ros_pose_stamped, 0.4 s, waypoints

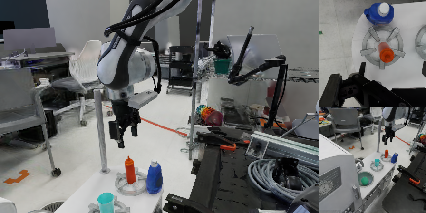R 624 -168 183, -12 1 -99, 1 100 0, 88. Camera 260 412 563, 36 -87 -34, -92 -39 0
pose: {position: {x: 0.6240, y: -0.1675, z: 0.1829}, orientation: {x: -0.005, y: -0.998, z: -0.002, w: 0.060}}
gripper: {position: 0.0878}

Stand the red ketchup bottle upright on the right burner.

pose: {position: {x: 0.6264, y: -0.1681, z: 0.1824}, orientation: {x: -0.005, y: -0.998, z: -0.002, w: 0.060}}
gripper: {position: 0.0877}
